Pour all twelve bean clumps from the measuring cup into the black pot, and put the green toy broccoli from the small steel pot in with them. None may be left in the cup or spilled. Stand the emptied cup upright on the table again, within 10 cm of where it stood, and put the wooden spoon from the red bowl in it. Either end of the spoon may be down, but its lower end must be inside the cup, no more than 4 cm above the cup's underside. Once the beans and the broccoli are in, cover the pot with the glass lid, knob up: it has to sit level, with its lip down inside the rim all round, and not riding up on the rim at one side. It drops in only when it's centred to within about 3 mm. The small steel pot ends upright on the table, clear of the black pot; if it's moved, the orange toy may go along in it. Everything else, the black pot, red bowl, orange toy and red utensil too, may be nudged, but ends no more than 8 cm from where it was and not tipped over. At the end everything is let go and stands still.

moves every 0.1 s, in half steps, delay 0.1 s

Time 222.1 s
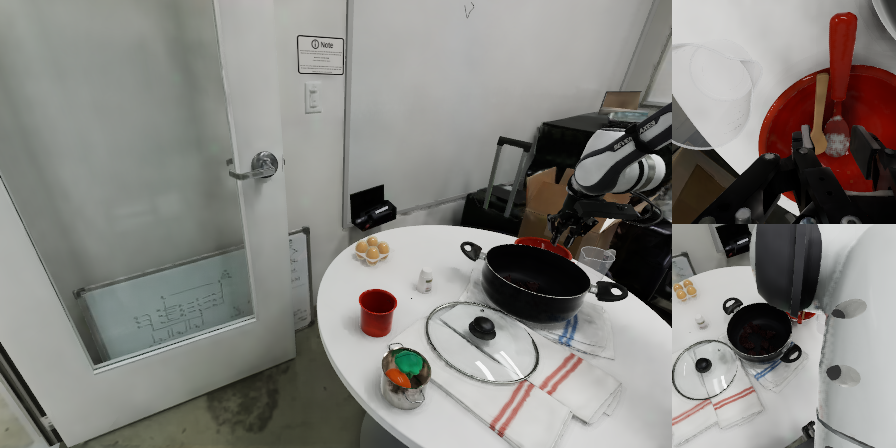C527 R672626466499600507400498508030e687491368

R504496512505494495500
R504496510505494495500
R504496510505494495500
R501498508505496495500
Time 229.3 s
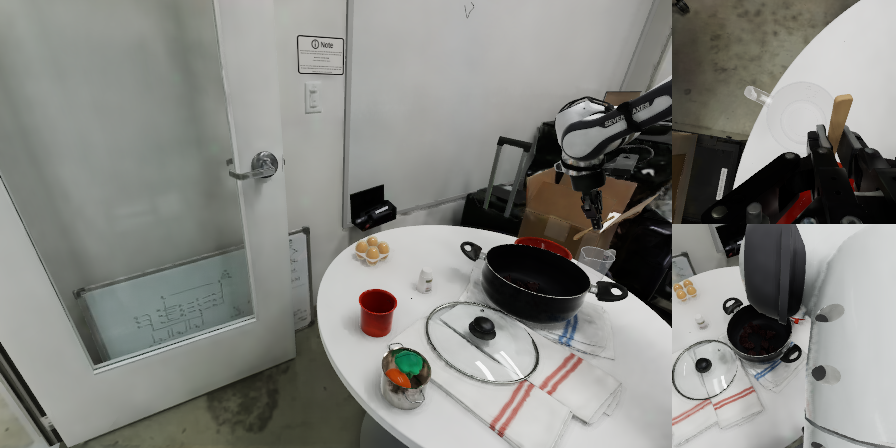C527 R689606458539588474433508426009e683494369

R532494495473452484491
R524500498480464489491
R522508499487476492491
R522514499493484495491
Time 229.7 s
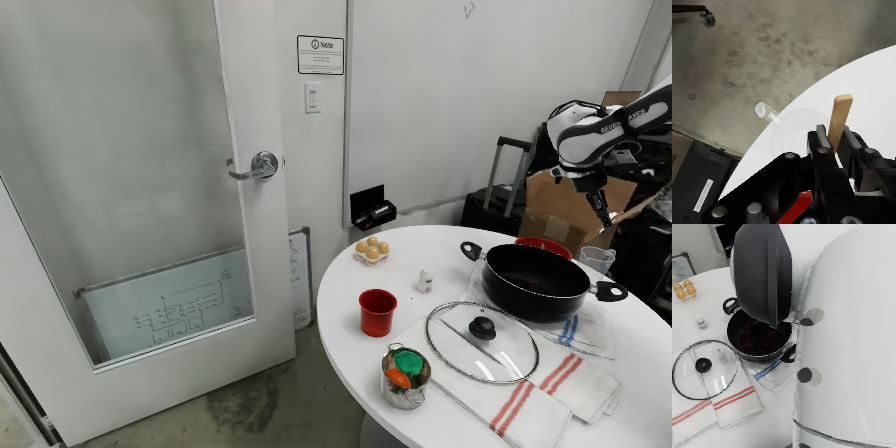C527 R694604456551582473449502414009e681495368

R524516496495486497491
R521516493496488499491
R517518491496490499491
R515516492498490500491
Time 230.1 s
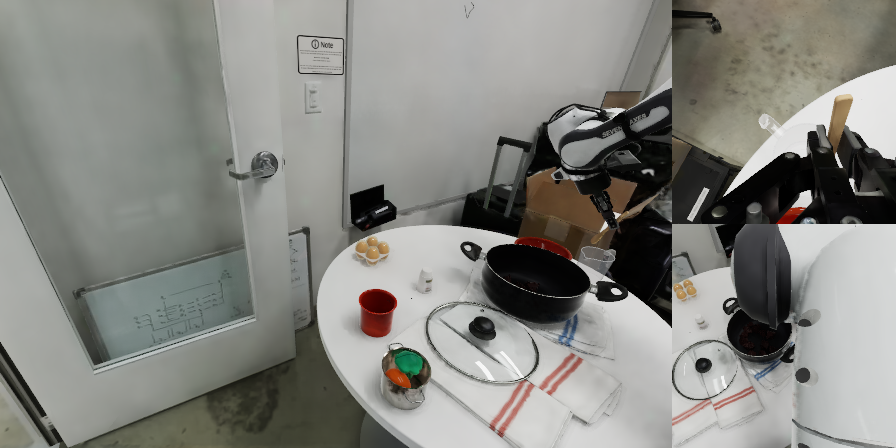C527 R697604455554579472453501412009e681495368

R515516494498490500491
R515514494498490502491
R509512494500492502491
R506508497501494504491
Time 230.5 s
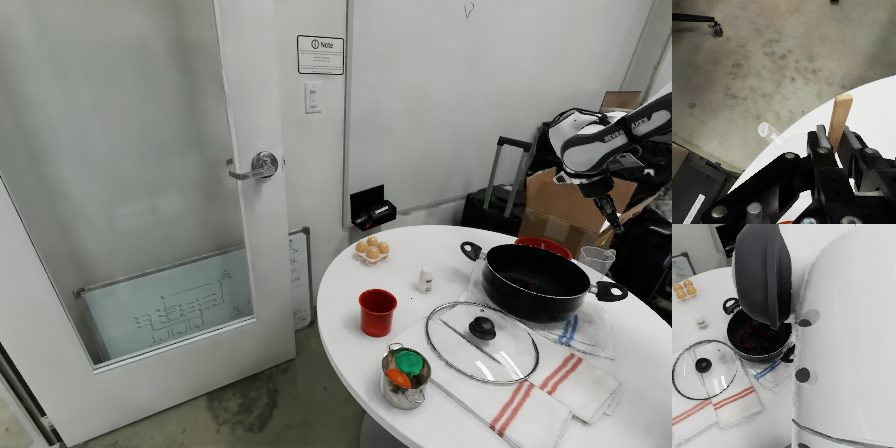C527 R700606454556578472455500411009e682495369

R502504498501494504491
R500502498501494504491
R498504498501494504491
R498504498503494504491
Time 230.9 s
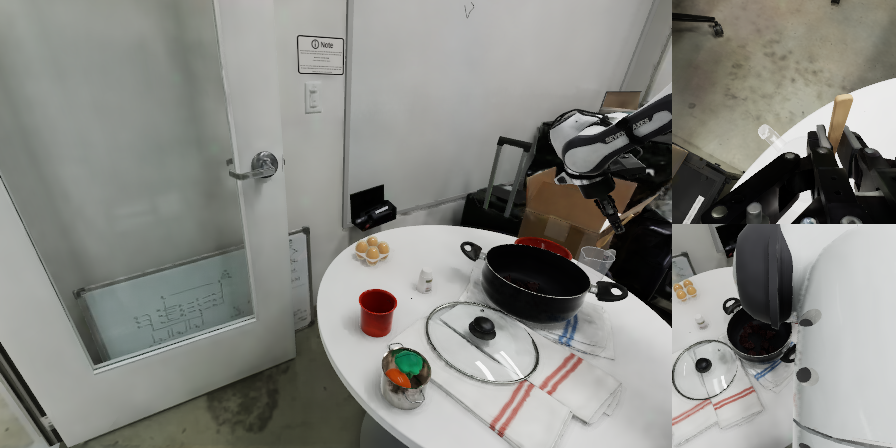C527 R700606454556578472456500410009e682495368

R500504498
hold
hold
hold
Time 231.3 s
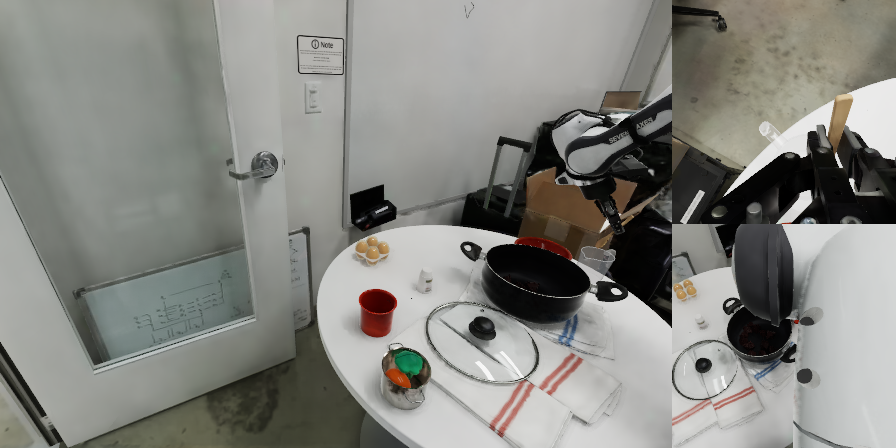C527 R700607454555579474458500409009e682493368

R496500501
R496500501
hold
hold
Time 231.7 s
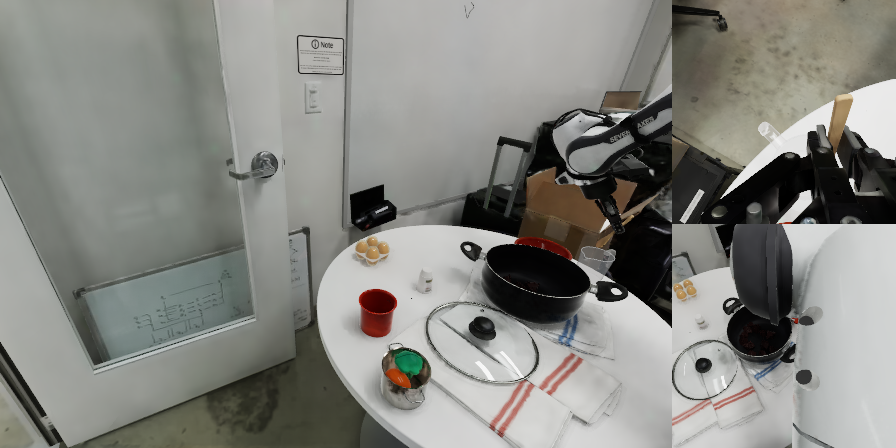C527 R700606453555579475458500409009e682492368

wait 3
R499532504
R497562509
R498584512
R497594517
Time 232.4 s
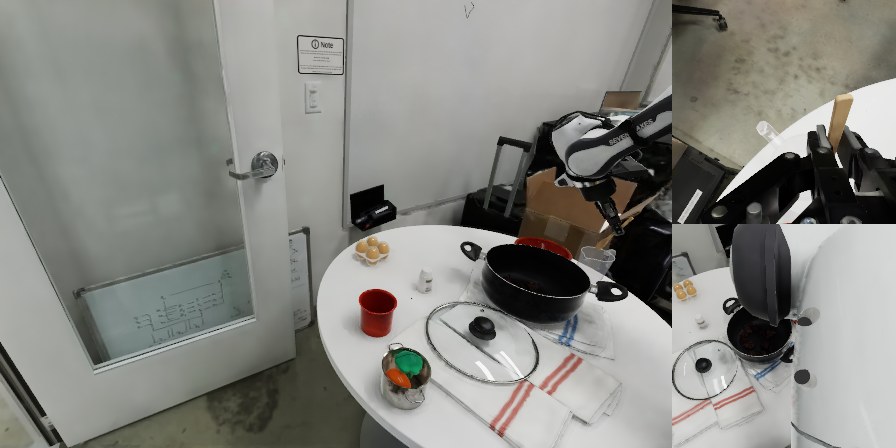C527 R700609453556579474459500409009e682494368

R497584521
R496572523
R494560523
R494550523
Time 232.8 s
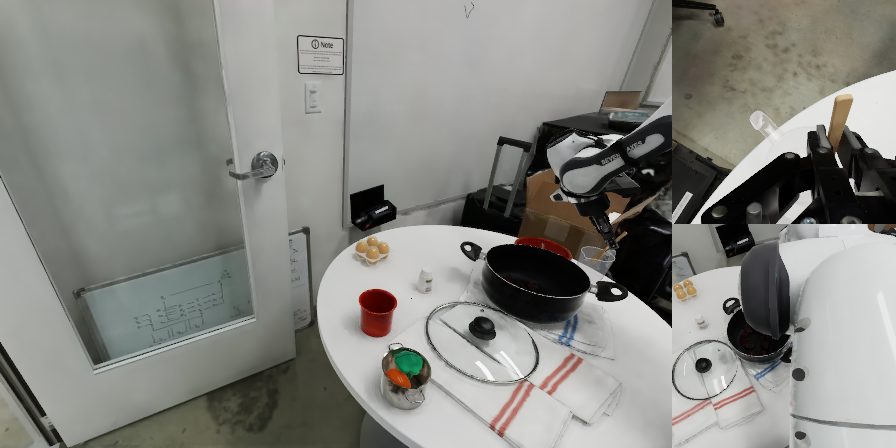C527 R701620453556579474459499409009e681503369

R495542521
R497536517
R496534515
R496532511e500566498
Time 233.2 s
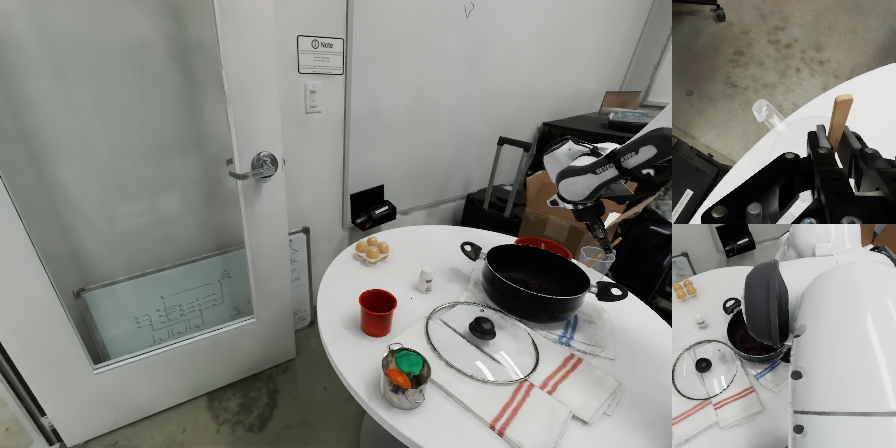C527 R700624454556579475459500409009e681509370

R498532511
R497532509
R499524506
R499518506
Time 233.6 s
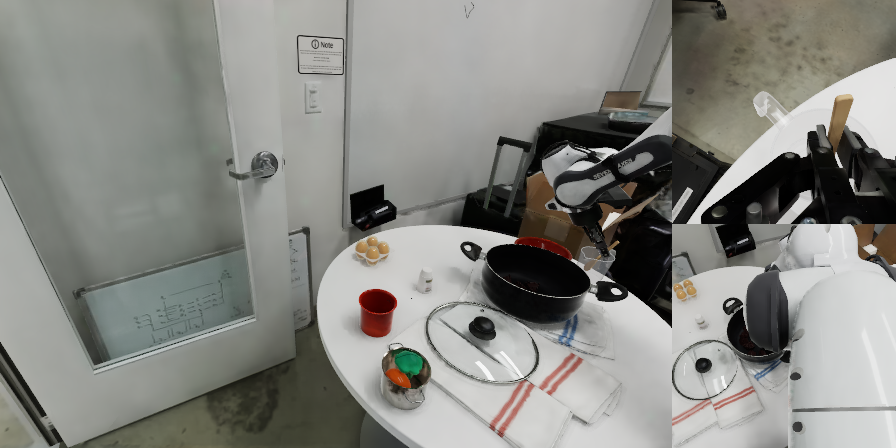C527 R700628455556579475459500409009e681512370

R499512506e499544496
R499510506
R499508504
R498508502
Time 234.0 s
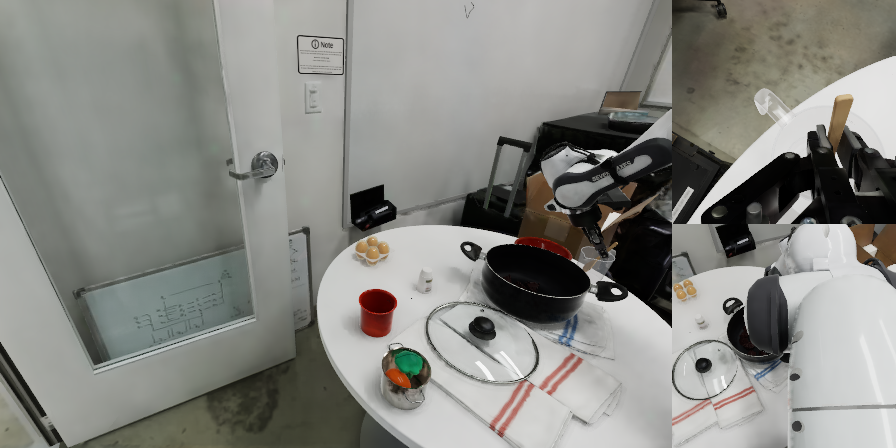C527 R700628455555580475459500409009e681514369

R499506504
R498502511e500530498
R498494514e500522498
R498490512
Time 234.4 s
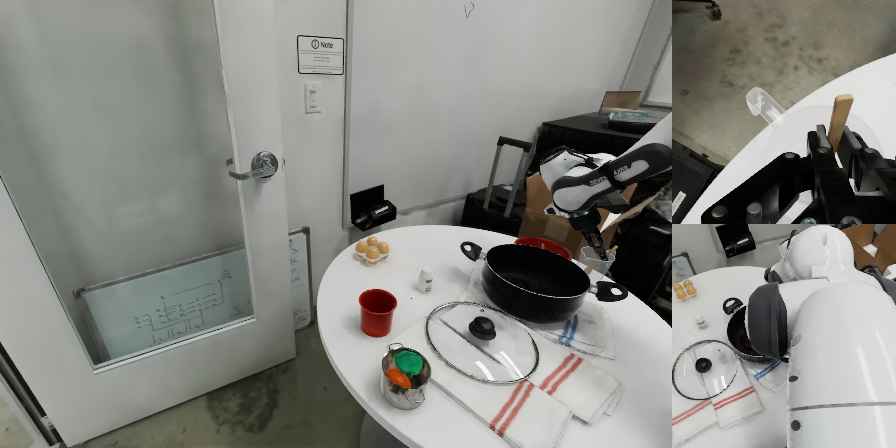C527 R700631454555579474458499409009e681517369

R499492508
R501494504e500506500
Re500506500
Re500506500
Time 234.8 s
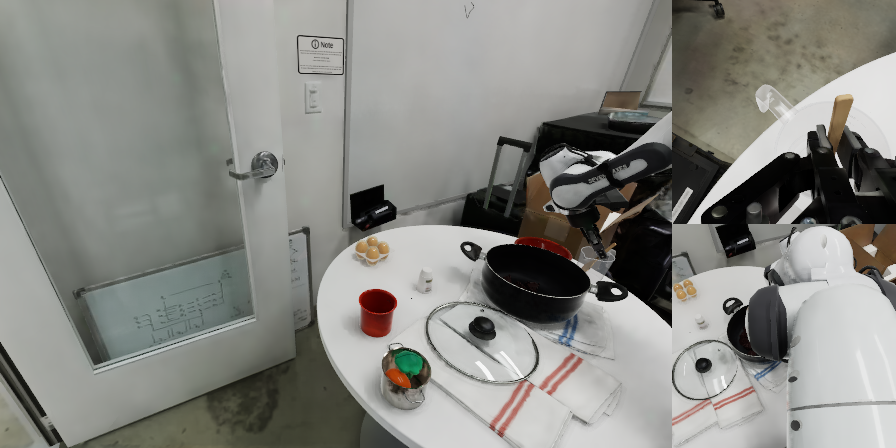C527 R700629456555579475458500409009e681518369

Re500506500
Re500506500
Re500506500
R500500498498502500516e500506500
R500500498498502500516e500506500
R500500500500500500516
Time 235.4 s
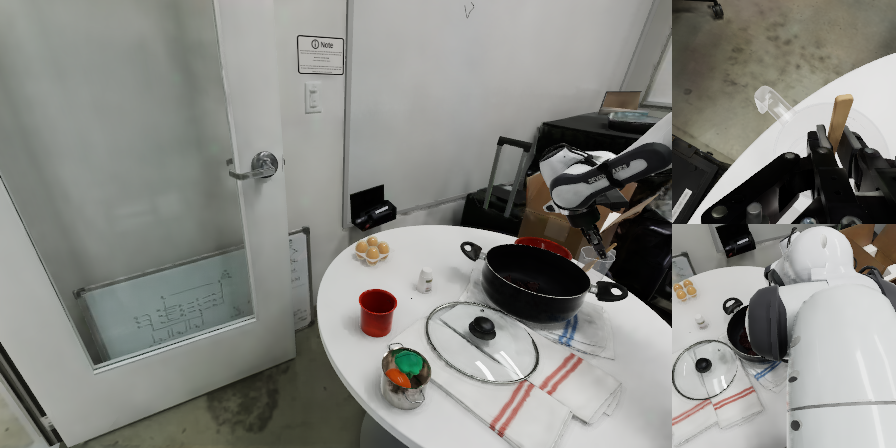C527 R700629455555579474458500409013e681518369

R500500502500500500507
R487474508
R476448512
R470422515
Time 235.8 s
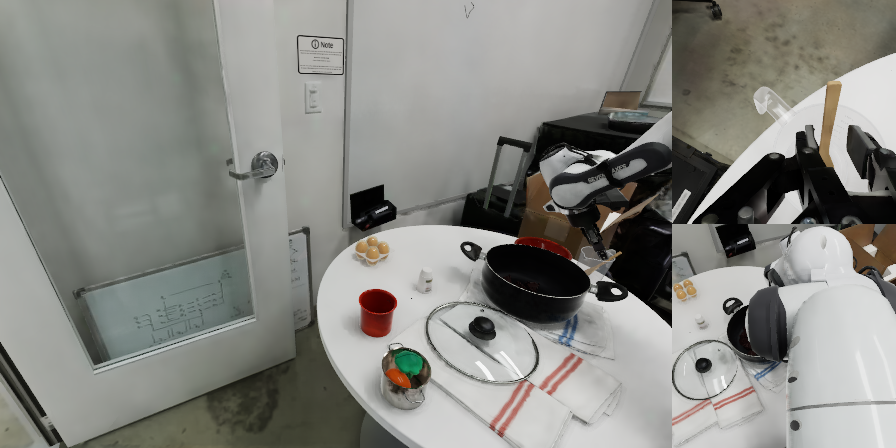C527 R699628456555579474458500409025e681518369

R470404513
R464400500500504500500
R459402486502508502500
R443428462504516501500
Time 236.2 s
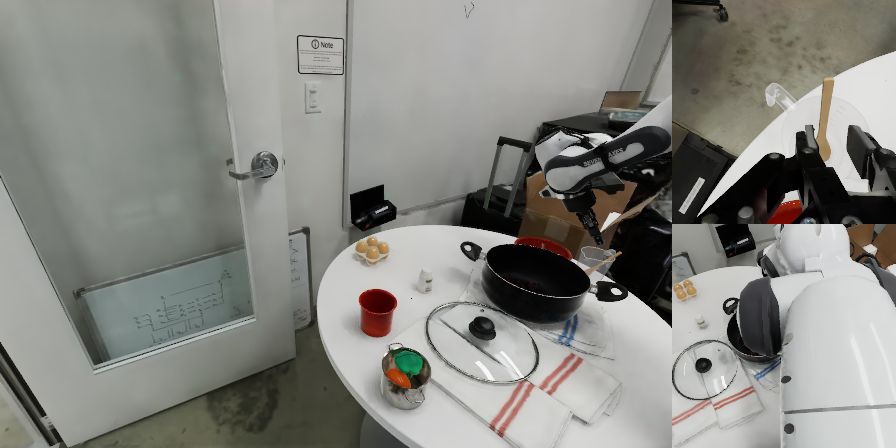C527 R694617459555579475458501409025e679513369

R430452442507522503500
R420472428507526503500
R417484422509528503500
R417490422511530502500
